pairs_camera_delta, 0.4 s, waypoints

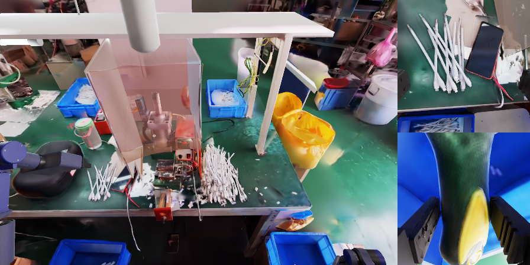R 548 659 784, 14 84 53, 64 -48 60, 36. L -466 135 731, 20 28 94, 97 -20 -15, 82. Base. Camera 793, 0 -74 -67

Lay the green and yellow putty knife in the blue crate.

R: position x=+16 y=+36 z=+72 rotation rx=+6.5 ry=+0.4 rz=+0.4 grip=-36 | L: position x=+0 y=+0 z=+0 | base forward=+0 left=+0 turn_left=+0.0
